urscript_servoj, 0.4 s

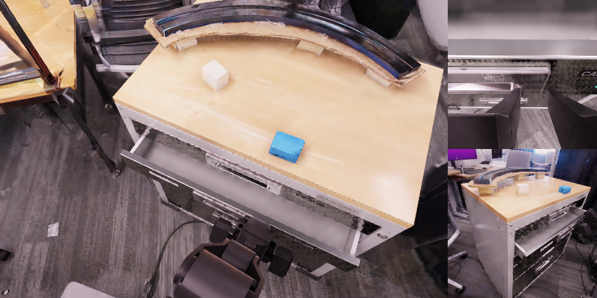R joints -3 116 16 58 -3 -3, 328 -9 -174, 74 1 -67, 2 -100 0, 20. Camera 107 -30 591, 45 23 -87, 46 -89 0
servoj([-0.0529, 2.0159, 0.2736, 1.0062, -0.0518, -0.0484])
rq_move(195)

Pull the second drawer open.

servoj([-0.0777, 1.6718, 0.0873, 0.6724, -0.0585, -0.0750])
rq_move(255)
